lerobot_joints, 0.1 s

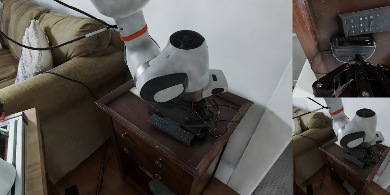R joints -23 38 17 -126 -1 180 -28, 612 -39 64, 31 11 -94, -30 96 1, 0. Camera 272 -370 539, 33 69 -64, 89 -45 -4
{"j1.pos": -23.1, "j2.pos": 38.0, "j3.pos": 16.5, "j4.pos": -125.7, "j5.pos": -1.5, "j6.pos": 179.9, "j7.pos": -27.7, "grip.pos": 0}

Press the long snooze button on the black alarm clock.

{"j1.pos": -21.8, "j2.pos": 38.7, "j3.pos": 15.2, "j4.pos": -124.7, "j5.pos": -1.7, "j6.pos": 180.0, "j7.pos": -27.6, "grip.pos": 0}
